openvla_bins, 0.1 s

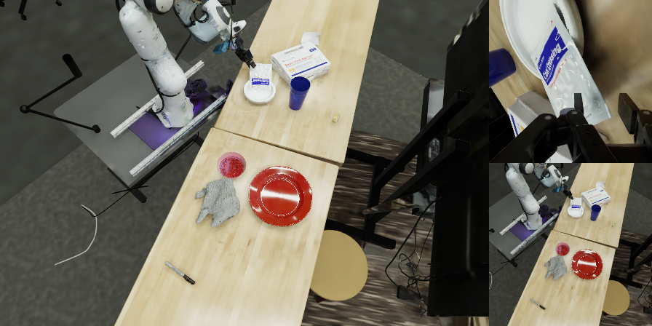R 36 -482 1523, 59 68 44, -36 -27 89, 40. Camera 1190, 0 -45 -89

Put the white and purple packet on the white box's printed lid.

128 128 128 128 127 128 0
